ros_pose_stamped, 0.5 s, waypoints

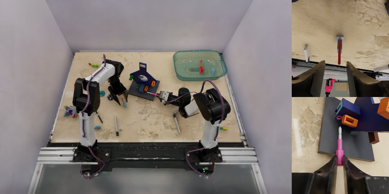R 360 -66 45, 43 88 -22, 82 -27 51, 12. L 305 153 66, -27 -13 -95, 50 -87 -3, 41. Camera -155 12 954, 48 0 -87, 0 -100 0
right_pose: {position: {x: 0.3603, y: -0.0661, z: 0.0447}, orientation: {x: -0.527, y: -0.577, z: -0.599, w: 0.175}}
right_gripper: {position: 0.0124}
left_pose: {position: {x: 0.3051, y: 0.1529, z: 0.0658}, orientation: {x: 0.955, y: 0.256, z: -0.149, w: 0.026}}
left_gripper: {position: 0.0407}

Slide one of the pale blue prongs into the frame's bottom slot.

right_pose: {position: {x: 0.3605, y: -0.0661, z: 0.0448}, orientation: {x: -0.527, y: -0.577, z: -0.599, w: 0.175}}
right_gripper: {position: 0.0000}
left_pose: {position: {x: 0.3093, y: 0.1476, z: 0.0472}, orientation: {x: 0.958, y: 0.251, z: -0.133, w: 0.031}}
left_gripper: {position: 0.0298}
